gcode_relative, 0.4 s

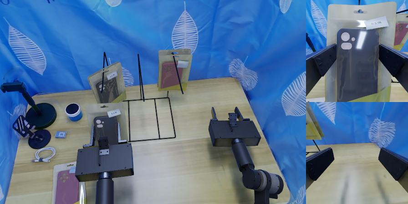R 575 -287 104, 97 0 -26, 0 -100 0, 85. L 445 150 205, 99 10 -13, 11 -99 2, 72. Camera 78 4 867, 58 -1 -81, -1 -100 0

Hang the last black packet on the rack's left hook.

T1 G91 G1 X0.0 Y0.0 Z0.0 A0.0 B0.0 C0.0 S86.0
T2 G91 G1 X15.4 Y7.9 Z41.3 A1.9 B-13.0 C-1.5 S60.3
